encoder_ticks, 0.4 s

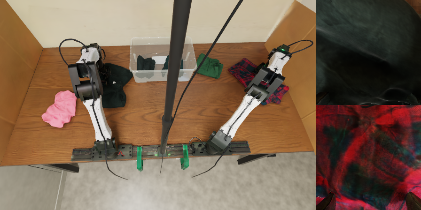R joints -41 146 134 -63 3 10, 409 -624 55, 16 -20 -97, -79 -61 0, 65. L joints 8 125 100 -65 1 -69, 413 316 57, -1 -1 -100, 98 -20 0, 61. Camera -190 38 893, 46 -3 -89, -4 -100 1
1583,3704,3573,1329,2077,2164,65,2140,3466,3186,1311,2059,1260,61

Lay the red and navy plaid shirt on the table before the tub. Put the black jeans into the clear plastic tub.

1582,3703,3521,1367,2074,2163,66,2141,3476,3148,1344,2058,1262,61
